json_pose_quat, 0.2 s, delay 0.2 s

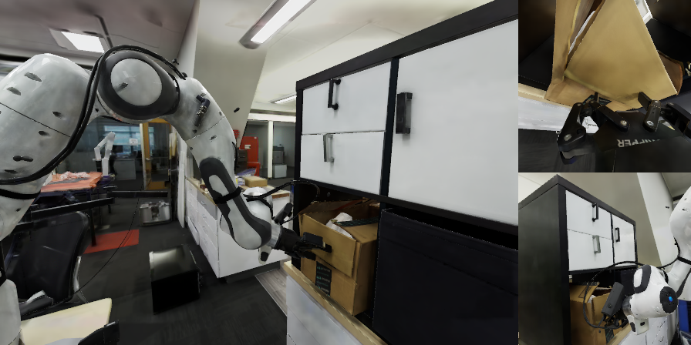R 743 1 180, 85 -38 -38, -3 -75 66, 88. Camera 256 -471 533, 47 87 -14, 88 -47 0
{"arm": {"position": [0.743, 0.001, 0.180], "rotation": [0.319, 0.815, 0.157, 0.457], "gripper": 0.088}}

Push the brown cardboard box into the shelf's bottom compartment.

{"arm": {"position": [0.761, -0.001, 0.180], "rotation": [0.319, 0.815, 0.147, 0.461], "gripper": 0.087}}
